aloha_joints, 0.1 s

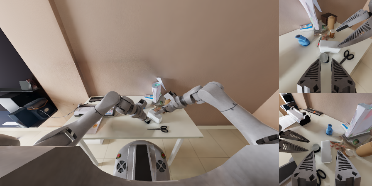R joints -71 -49 -9 -128 35 -79 28, 273 -157 131, 45 44 -78, 70 -71 0, 96. L joints 58 30 38 -122 -91 75 54, 234 -38 93, 46 -40 -79, -65 -76 0, 48. Base. Camera -236 22 614, 86 -1 -51, -1 -100 0
[1.021, 0.531, 0.661, -2.128, -1.595, 1.302, 0.937, 0.40, -1.241, -0.856, -0.157, -2.231, 0.616, -1.374, 0.494, 0.80, 0.000, 0.000, 0.000]

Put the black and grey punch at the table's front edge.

[1.008, 0.535, 0.667, -2.123, -1.599, 1.297, 0.937, 0.40, -1.246, -0.872, -0.153, -2.231, 0.649, -1.364, 0.481, 0.81, 0.000, 0.000, 0.000]
